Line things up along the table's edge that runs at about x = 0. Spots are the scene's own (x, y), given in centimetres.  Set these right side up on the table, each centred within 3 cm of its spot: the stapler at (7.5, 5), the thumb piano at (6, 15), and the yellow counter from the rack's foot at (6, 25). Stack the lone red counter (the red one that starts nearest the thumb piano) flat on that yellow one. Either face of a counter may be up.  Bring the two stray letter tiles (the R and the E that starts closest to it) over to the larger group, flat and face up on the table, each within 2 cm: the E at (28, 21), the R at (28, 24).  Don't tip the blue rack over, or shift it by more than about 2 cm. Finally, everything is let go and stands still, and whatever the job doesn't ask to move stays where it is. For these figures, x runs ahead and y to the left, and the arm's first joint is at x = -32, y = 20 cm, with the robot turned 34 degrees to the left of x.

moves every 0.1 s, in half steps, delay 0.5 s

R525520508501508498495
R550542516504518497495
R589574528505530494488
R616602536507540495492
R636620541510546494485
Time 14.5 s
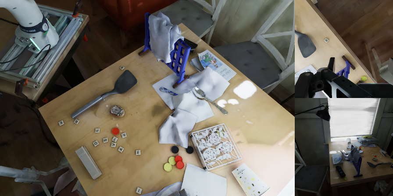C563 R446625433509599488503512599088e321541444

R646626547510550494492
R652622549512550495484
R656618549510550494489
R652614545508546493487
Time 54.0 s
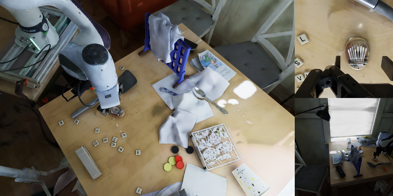C563 R462692336497600501548501588071e392549387

R516532490
R517528488
R517528488
R517526488
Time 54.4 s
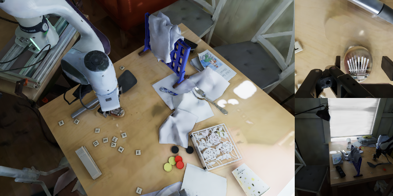C563 R461698337497600502547500588071e394551385

R517526488
R519526489
R519524489
R519524489
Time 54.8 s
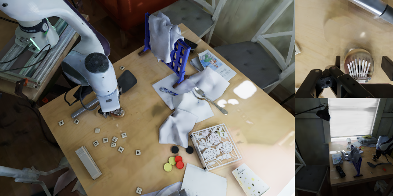C563 R461700337497600502546500589071e395552384

R517522488
R517522488
R513520491
R510514494
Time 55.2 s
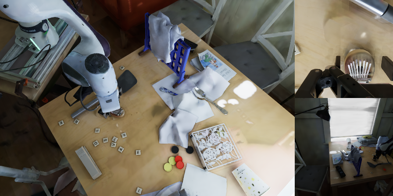C563 R461701337497600502546500589071e395553384

R506508496
hold
R500496500
R497494501
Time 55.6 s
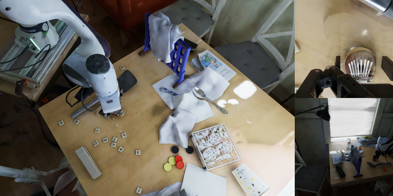C563 R462703336498600500546501589071e395554382

R497494501
R496496503
R496496503
R496496503
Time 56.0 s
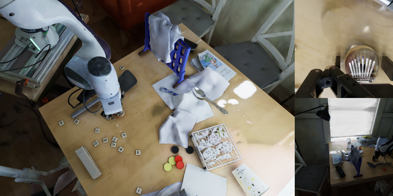C563 R464704336499600500547501588071e396556381

R496496503
R496496503
R496496503
R496496503
R496496503
R496496503
R496496503
R496496503
R496498505
R497498505
R498500504
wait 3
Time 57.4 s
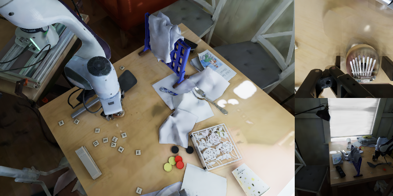C563 R463704335499600499547501588071e396555381

hold
R500500500500500500460
R500500500500500500460
R500500500500500500460
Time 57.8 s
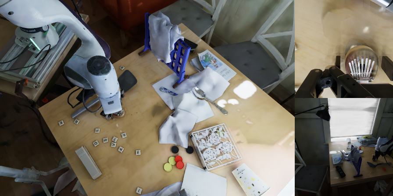C563 R463704336499600500547501589071e396555381

R500500500500500500460
R500500500500500500460
R500500500500500500460
R500500500500500500460
hold
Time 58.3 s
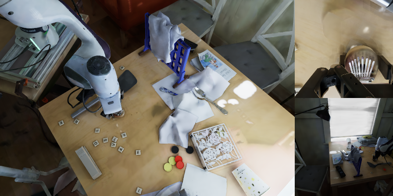C563 R463704336499600500547501589056e396555381

hold
hold
hold
R500482500
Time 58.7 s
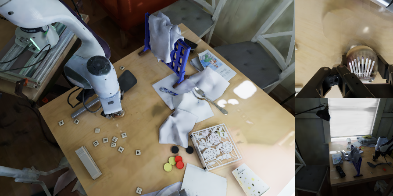C563 R463703336499600500547501589052e395555382

R500464500
R500454500
R497448501
R494462504
R495476506
R496488509
R497496510
R498498508
R499498506
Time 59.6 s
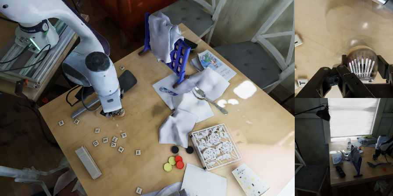C563 R464697335499600498546502589052e394552383

R500496504
R499496502
hold
hold
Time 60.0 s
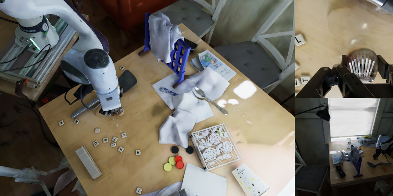C563 R463697335499600498547502588052e393551384

hold
hold
hold
R493486501500502500490
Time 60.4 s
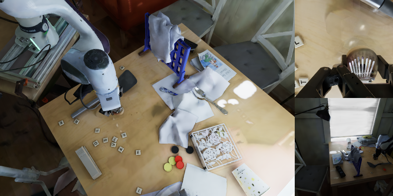C563 R463696336499600500547501588052e393551385

R485470504500504500490
R441470520500514500490
R398476535500524500490
R360484550500532500490
R341490556496538498490
R337490561495542497490
R339490562493544497490
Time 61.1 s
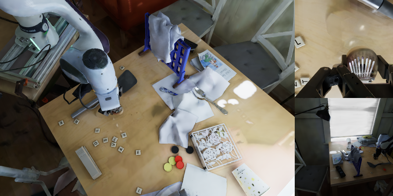C563 R462694336499600500549500587052e391549386

R350490556492542498490
R362490551492540498490
R398506535492532498490
R431520522490524497490
